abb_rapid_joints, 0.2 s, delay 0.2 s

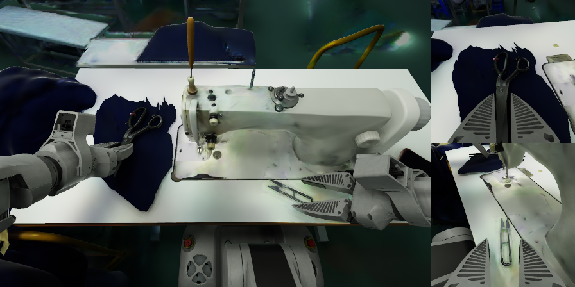R joints -75 -50 -34 -115 20 -47 34, 460 -64 39, 28 56 -78, 89 -45 -1, 63. L joints 84 45 4 -96 -43 52 -2, 585 394 34, 63 -8 -77, -12 -99 0, 29. Camera 304 145 531, 51 0 -86, 1 -100 0
T_ROB_R: MoveAbsJ [-74.6,-49.8,-33.7,-114.6,20.5,-47.3,34.0], vmax, fine, tool0;
T_ROB_R: g_MoveTo 62.5;
T_ROB_L: MoveAbsJ [84.2,44.6,3.5,-95.8,-43.2,52.1,-1.8], vmax, fine, tool0;
T_ROB_L: g_MoveTo 29.2;

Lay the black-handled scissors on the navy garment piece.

T_ROB_R: g_MoveTo 64.3;
T_ROB_L: MoveAbsJ [84.4,44.0,3.9,-94.9,-42.6,50.7,-1.6], vmax, fine, tool0;
T_ROB_L: g_MoveTo 0.0;
